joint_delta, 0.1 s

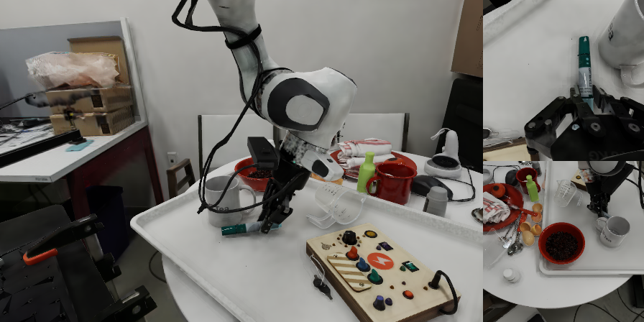R joints 0 53 -5 -102 22 129 14, 513 2 23, -38 27 -89, 59 81 0, 23. Camera 155 -369 396, 59 71 -39, 75 -66 -7

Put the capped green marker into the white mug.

R500446482507485434510478
